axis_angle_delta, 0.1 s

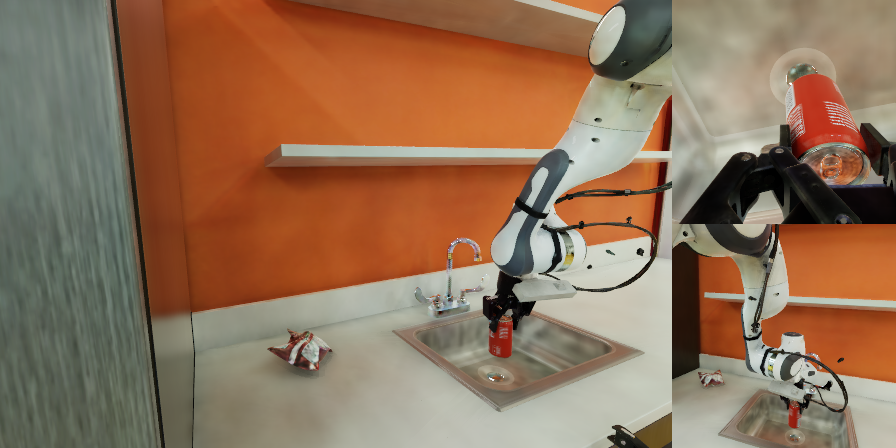R 546 -250 151, 23 -4 -97, 20 98 0, 57. Camera -44 462 547, 92 -38 -13, -38 -92 -3

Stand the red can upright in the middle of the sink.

position: 1.0 0.2 -5.7; rotation: -0.24 -0.73 -0.64 1.2; gripper: 1.7
